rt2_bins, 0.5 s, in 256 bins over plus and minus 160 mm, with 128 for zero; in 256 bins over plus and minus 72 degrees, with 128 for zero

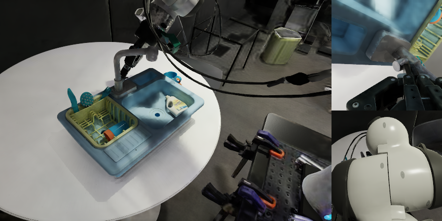R 671 9 164, 18 68 -72, -34 72 60, 0. Camera 319 436 547, 29 -65 -70, -86 -49 10

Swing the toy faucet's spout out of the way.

0 111 115 178 116 134 115 254
